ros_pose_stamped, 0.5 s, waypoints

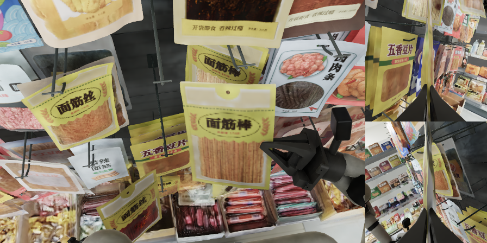R 226 -106 1171, 41 90 18, 86 -30 -42, 3. L 186 227 895, 53 -81 25, -85 -49 20, 2. Camera 19 85 1689, 48 -9 -87, -18 -98 0
right_pose: {position: {x: 0.2262, y: -0.1057, z: 1.1710}, orientation: {x: -0.600, y: -0.221, z: -0.539, w: 0.548}}
right_gripper: {position: 0.0031}
left_pose: {position: {x: 0.1863, y: 0.2270, z: 0.8948}, orientation: {x: 0.564, y: -0.235, z: 0.653, w: 0.447}}
left_gripper: {position: 0.0025}

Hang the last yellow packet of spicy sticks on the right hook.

right_pose: {position: {x: 0.2353, y: -0.1306, z: 1.1703}, orientation: {x: -0.585, y: -0.232, z: -0.558, w: 0.541}}
right_gripper: {position: 0.0000}
left_gripper: {position: 0.0000}
